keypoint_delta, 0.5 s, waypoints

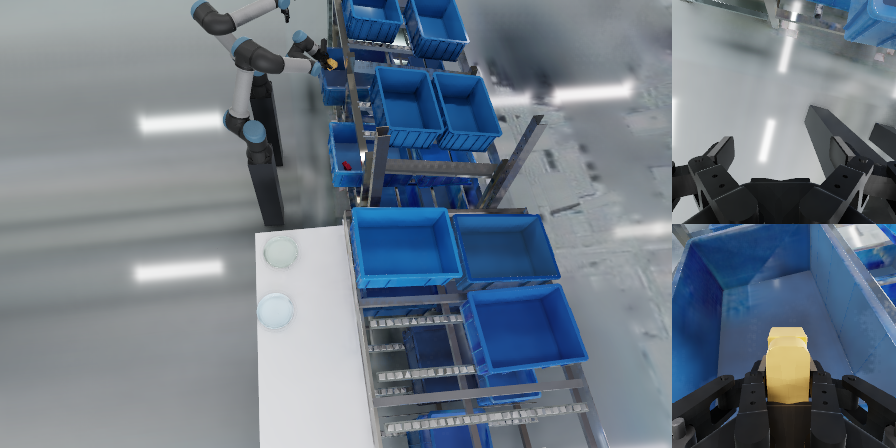R -26 2057 2160, 60 79 9, -2 13 -99, 29. L -301 1942 2434, 0 100 0, 33 0 -94, 85. Camera 2244, 0 89 46, 100 0 0

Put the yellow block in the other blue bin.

R519524509500504472501497529
